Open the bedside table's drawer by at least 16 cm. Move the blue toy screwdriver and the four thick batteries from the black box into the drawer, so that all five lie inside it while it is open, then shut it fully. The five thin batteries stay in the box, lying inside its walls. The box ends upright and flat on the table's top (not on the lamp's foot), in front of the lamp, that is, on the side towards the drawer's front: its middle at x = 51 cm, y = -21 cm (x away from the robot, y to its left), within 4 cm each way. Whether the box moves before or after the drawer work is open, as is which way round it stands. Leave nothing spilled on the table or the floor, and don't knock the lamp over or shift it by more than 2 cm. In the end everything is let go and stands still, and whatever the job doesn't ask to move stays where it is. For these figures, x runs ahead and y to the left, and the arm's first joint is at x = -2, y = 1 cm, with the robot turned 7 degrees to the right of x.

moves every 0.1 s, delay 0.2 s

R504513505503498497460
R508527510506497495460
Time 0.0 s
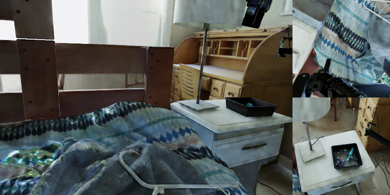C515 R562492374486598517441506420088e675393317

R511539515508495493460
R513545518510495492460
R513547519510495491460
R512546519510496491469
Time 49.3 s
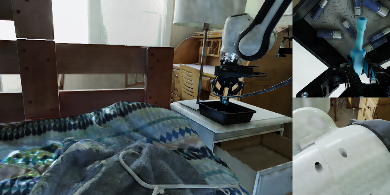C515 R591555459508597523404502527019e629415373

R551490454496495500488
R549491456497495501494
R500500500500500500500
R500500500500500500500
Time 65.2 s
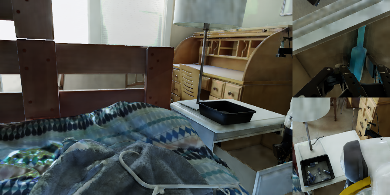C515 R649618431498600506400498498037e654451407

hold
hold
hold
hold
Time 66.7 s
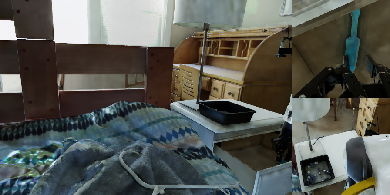C515 R647608434496600508400497497026e655442404

R485425475497489497500
R477421471497485496500
R482437474497489497500
R482433474497488496500
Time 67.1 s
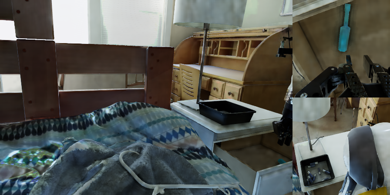C515 R643590433497600507401498488026e655425394

R481430474497487496500
R478424474498485496500
R471425481498482496500
R468430486499480495500
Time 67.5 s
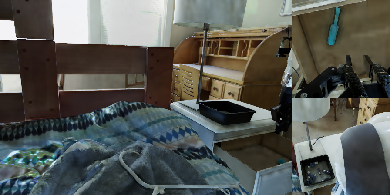C515 R635573430498600505403499474026e654411381

R471447493499477494500
R475463498499475494500
R476480506498474494500
R475490513498474494500
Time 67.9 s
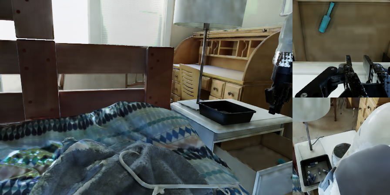C515 R624557430500600506412503453026e655402368

R473497520497474494500
R470503524497473494500
R467507527497473494500
R466509528497473494500
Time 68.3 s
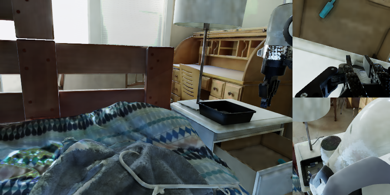C515 R616554435503600506428507431026e653402368

R468510527497475495500
R471509524498478495500
R476507521498481495500
R484505513498487496500
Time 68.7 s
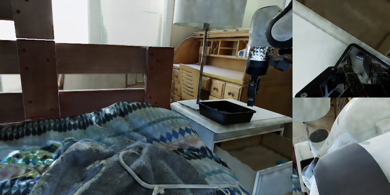C515 R606556443505600506449508415026e649407374

R487503510498490496500
R489502508498491497500
R490500507499491497500
R490500506499492497500
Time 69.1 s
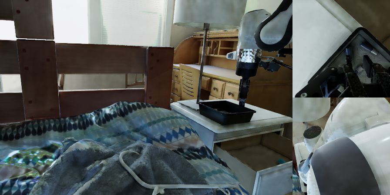C515 R602558447506600507460508409026e647410378

R491500505499493496500
R492500504498494496500
R492500504498494497500
R492500503499494497500
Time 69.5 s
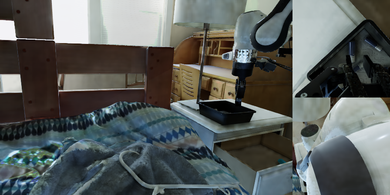C515 R599558450507600507467509406026e646412380

R495499501499496497500
R497499499499498497500
R499498498499499497500
R499498497
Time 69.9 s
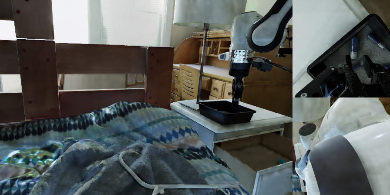C515 R597559451507599507471509405026e646413381

R500498497
R500498497
R499498497
R500498499
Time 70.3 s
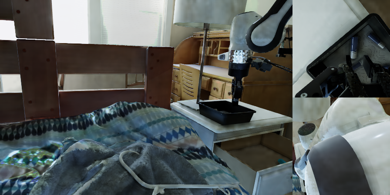C515 R597559451508599507472509404026e645413381

R501498500
R502499500
R502499500
hold
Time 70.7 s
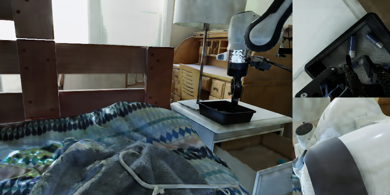C515 R597558451510599507473509404026e644413381

hold
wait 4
R501510500500502501500
R502519500500504502500
R502525501500504502500
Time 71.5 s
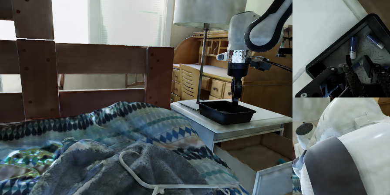C515 R597558451510599507472509404026e644414381

R500529501500503503500
R498529502
R497525503
R496521504
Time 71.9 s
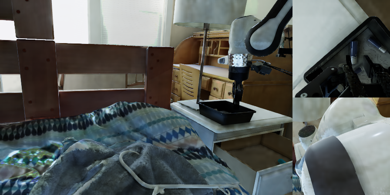C515 R599564450509599505469508405026e644416383

R496515505
R496514506
R496514506
R496515506
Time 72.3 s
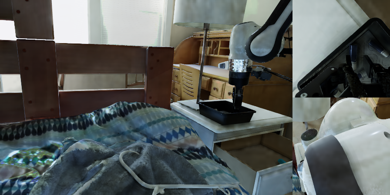C515 R599568450509599505468507405026e643418385

R496515506
R496513506
R496511506
R496509506
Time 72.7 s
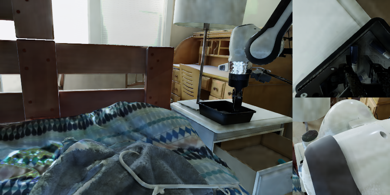C515 R599570450509600505468507406026e642419386

R496507506
R496507506
R497507505
R497506504
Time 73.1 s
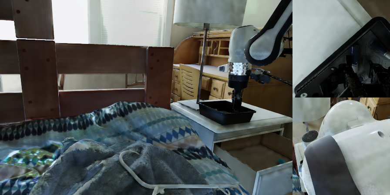C515 R599570450508600505468507406026e642420387

R498505503
R499503502501500500474
R500503501500500500474
R500503500500500500478
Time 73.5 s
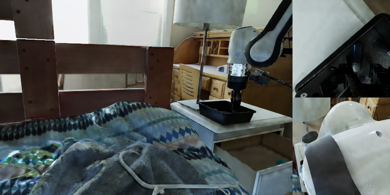C515 R598571452508599506469509405023e642421387

R501503499500500500487
R501503499500500500487
R501503499500500500487
R501503499
R501503499
R501503499
R501503499
R501503499
R501503499
R501503499
R501503499
R501503499
R500489498
R499475497
R498455494
R499436489
R507438475499507500490
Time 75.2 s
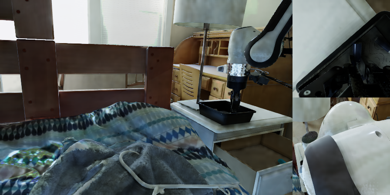C515 R597570453507599508469510406014e642419386

R517447460498513501490
R527463447498517502490
R533475440497519502490
R533481439498520503490
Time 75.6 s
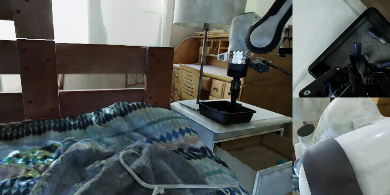C515 R598558449507599508460510409014e645412379

R533482441499520504490
R532483443500520504490
R533482444500521504490
R533487446501523504490
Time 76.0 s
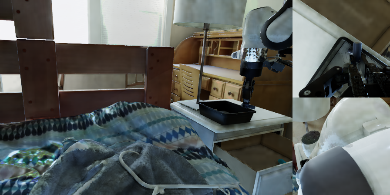C515 R605557435505600505443507418014e648406372

R532493447501525504490
R530504453501525504490
R527514458501524504490
R521524468501521503490
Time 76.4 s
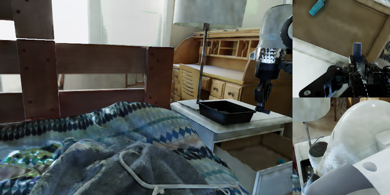C515 R612558423503600505425505434014e650402367

R515532476500519503490
R510539484500517502490
R506544490500516502490
R505546494500515502490
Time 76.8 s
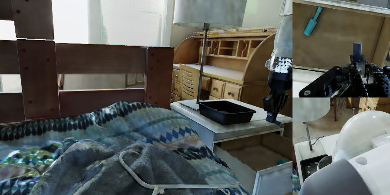C515 R617566417500600505413503451014e647405370

R503547497500514502490
R502547500500515502490
R502548502500515502490
R501548503500515502490
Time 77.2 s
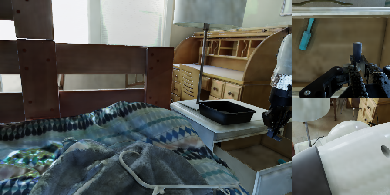C515 R618580415498600506407500464014e639415380

R501548503500515502490
R500548503500512501490
R499547502500508500490
R497533501500505500490
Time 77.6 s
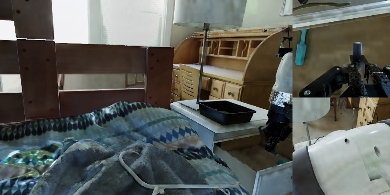C515 R619594415497600506403498477014e633427388

R496530501
R496525501
R496523501
R496517501
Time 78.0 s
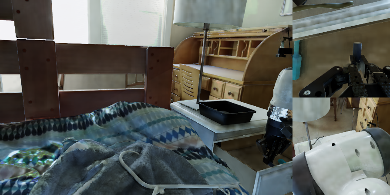C515 R619605415497600506402498480014e629439393

R496514501
R496511501
R496509500
R496508500
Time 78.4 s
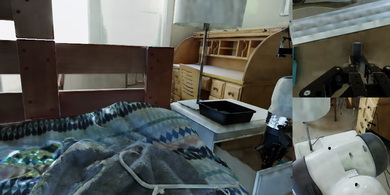C515 R619612415497600506402499480014e627445395

R496507499
R496506499
R495506499
R495503499
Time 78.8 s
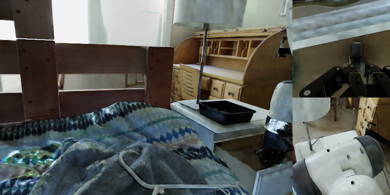C515 R619615415497600506402499479014e626449396

R495500499
R495499499
R495499499
R496499499
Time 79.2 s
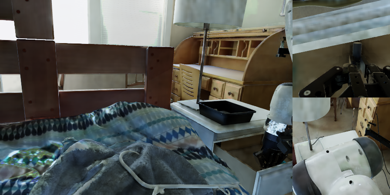C515 R619616415497600506402499480014e626450397

R496499499500501500514
R496499499500501500508
R496499498500500500508
R497498498
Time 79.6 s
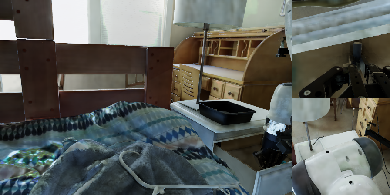C515 R619616415497600506402499481022e625450396

R500497499
R501497500
R502497501
R502497500
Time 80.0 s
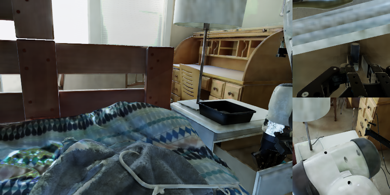C515 R618617415497600506402499482021e624451396

R502497500
R502497500
R502497500
R502497500
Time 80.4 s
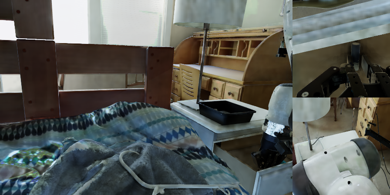C515 R618617415497600506402499481021e625451396

R502497500
R502497500
R502497499
R502498499
R501498498
hold
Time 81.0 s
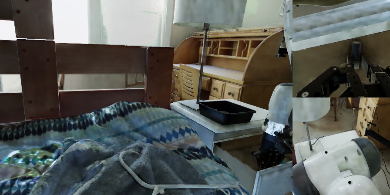C515 R618616415497600507402499481021e625450396

hold
hold
hold
hold
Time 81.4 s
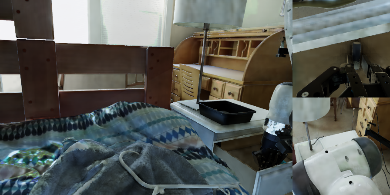C515 R618616415497600506402499481021e625448396

R500478500
R500456500
R500435500
R500421499499499500500
R496415495499497501500
R492414491499495502500
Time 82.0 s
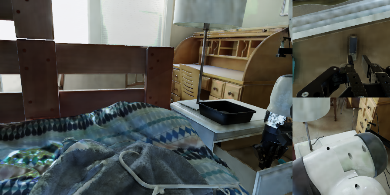C515 R618604416497600507402499481021e628438392

R488415488500493503500
R486416487500492503500
R485418487501492503500
R486418489501492503500
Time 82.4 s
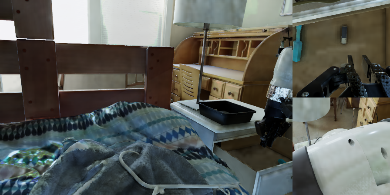C515 R614581415494600507403496476021e638417381

R482423499502491504500
R479428509503490504500
R478447521504489504500
R475466528504487505500
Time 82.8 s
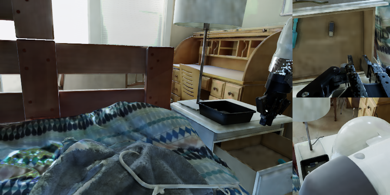C515 R606559413489599506406492467021e650402367

R471486533503487506500
R466499538501488507500
R462507542500489507500
R459512545500489508500
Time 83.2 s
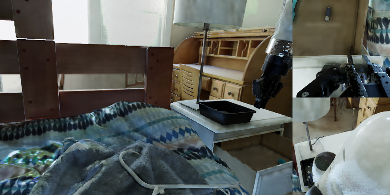C515 R602550419485598510412491454021e656399362

R457515546500489508500
R458517547500489508500
R461517546500490507500
R466516543500491506500
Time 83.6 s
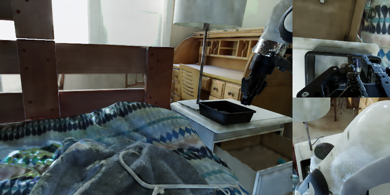C515 R593552429479597509418487444021e656403370

R470515538500492506500
R477512530500495504500
R480510526500496504500
R481508523500497503500
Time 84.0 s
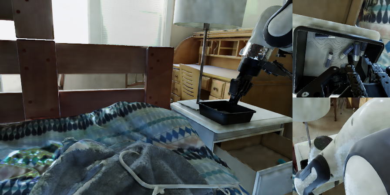C515 R586554437474596507424484437021e657409379

R482507522501497503500
R483506521501497503500
R483506520500497503500
R484507519500497503500
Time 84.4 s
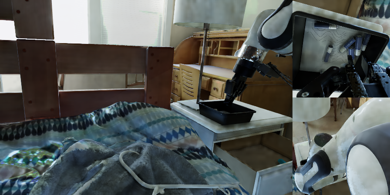C515 R584556440472596507426483435021e657412383

R484507519500498503500
R485506518500498503500
R487506516
R489505514
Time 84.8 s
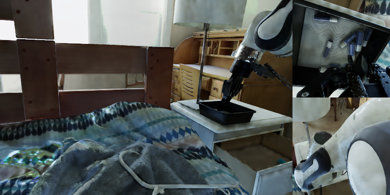C515 R582556443471596506428482433021e657413385

R490504512
R491504511
R491503510
R492503509
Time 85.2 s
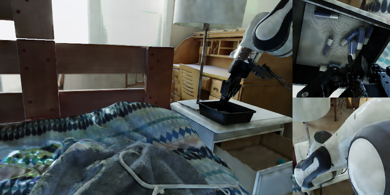C515 R581557444470595506429482432021e657415386

R494503506
R497502503
hold
hold
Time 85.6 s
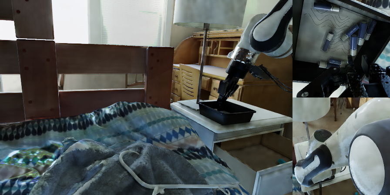C515 R579558446469595505430481431021e657416388

R500498499
R501498499
R501498499
R502498499
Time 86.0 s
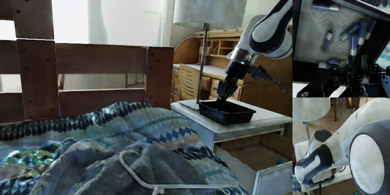C515 R578558446469595505429480432021e658417389

R502499499
R502499499
R502499499
R502499499
R500500499500496497500
R498501500500493494500
R496502501499489492500
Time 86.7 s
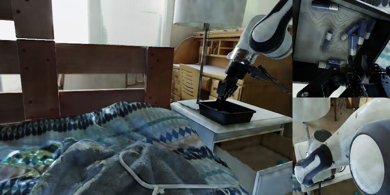C515 R579558446469595505430480432021e657417388

R493503503499488492500
R492512505500491494500
R492520505501493497500
R494523505501496498500
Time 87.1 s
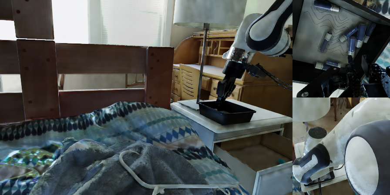C515 R577558445476597501434484426021e655417388

R493526504
R492526505
R491524505
R490522506
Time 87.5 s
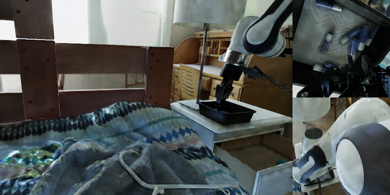C515 R577562445479598500436486424021e652419389

R491518506
R491517506
R491516506
R491517505
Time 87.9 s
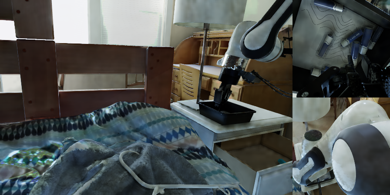C515 R577566445479598500437486424021e651422391

R491517505
R492515505
R493513505
R494511504
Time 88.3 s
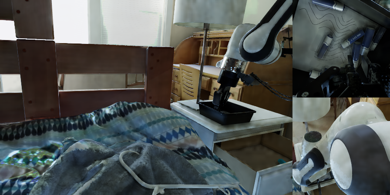C515 R576568445479598500437486424021e650423392

R494511504
R495511502
R496509501
R497504501
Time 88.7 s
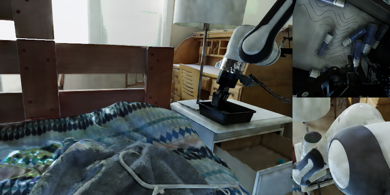C515 R575570446478598501437486424021e649424393

R500500500
hold
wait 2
R501500500500500500479
R501500499500500500479
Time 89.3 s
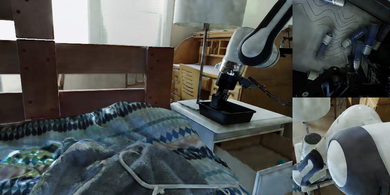C515 R574570446478597501437486424021e649425394

R501500499500500500483
R500499499500500500487
R500499499500500500487
R500499499500500500487
